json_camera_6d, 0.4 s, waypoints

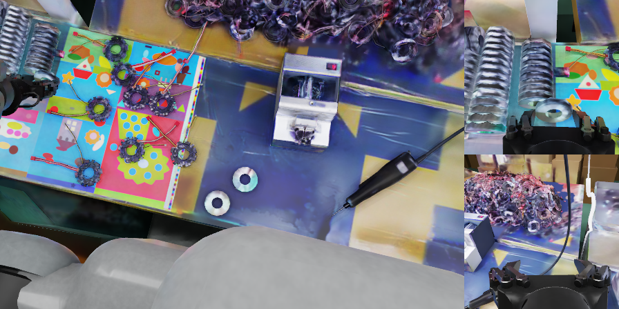R 505 84 863, -9 -70 71, 99 -11 2, 89. L -449 -179 1148, 9 -31 95, 98 19 -3, 61. Camera 1133, 0 -18 -98
{"right": {"position": [0.505, 0.084, 0.863], "rotation": [-0.059, -0.704, -0.708, 0.994, -0.108, 0.024], "gripper": 0.089}, "left": {"position": [-0.449, -0.179, 1.148], "rotation": [0.170, -0.932, -0.321, 0.981, 0.190, -0.032], "gripper": 0.061}}

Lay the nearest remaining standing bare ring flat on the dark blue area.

{"right": {"position": [0.505, 0.084, 0.863], "rotation": [-0.059, -0.704, -0.708, 0.994, -0.108, 0.024], "gripper": 0.089}, "left": {"position": [-0.449, -0.175, 1.146], "rotation": [0.172, -0.932, -0.319, 0.981, 0.191, -0.031], "gripper": 0.047}}
